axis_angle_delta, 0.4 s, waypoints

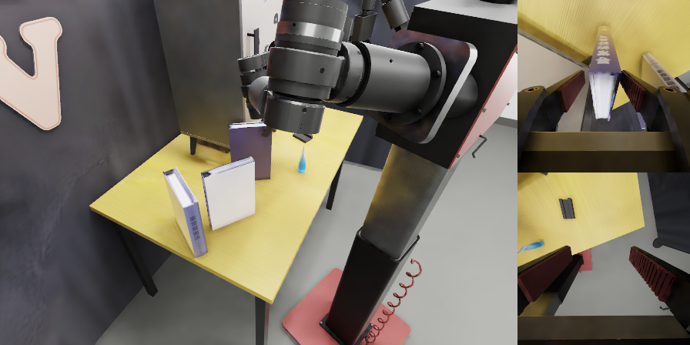R 437 -440 345, -2 -1 -100, -3 -100 1, 86. L 464 81 244, 23 33 -92, -83 56 0, 59. Camera -227 733 855, 56 -51 -66, -67 -74 0

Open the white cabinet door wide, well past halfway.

right position: 0.2 0.0 0.3
left position: 0.3 0.4 -0.9; rotation: 0.62 0.23 -0.75 0.2; gripper: 0.0
